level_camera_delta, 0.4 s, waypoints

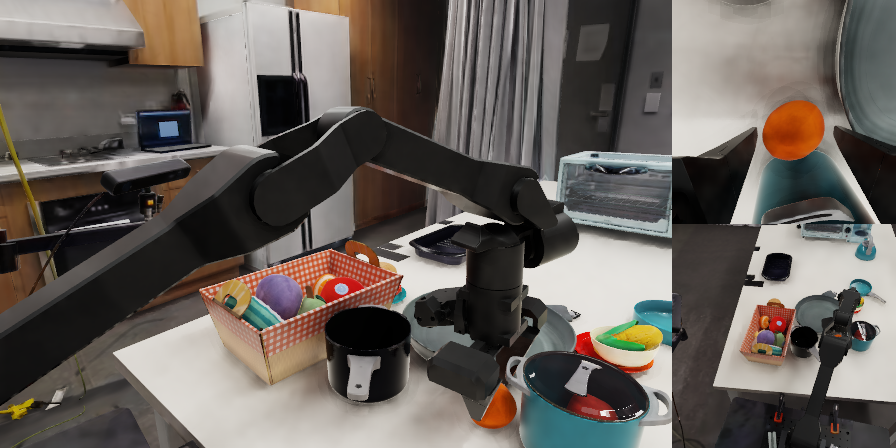R 172 332 433, 5 100 2, 67 -5 74, 73. Camera 367, -1 27 96, 100 3 0

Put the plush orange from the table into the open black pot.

R500500500500500500483
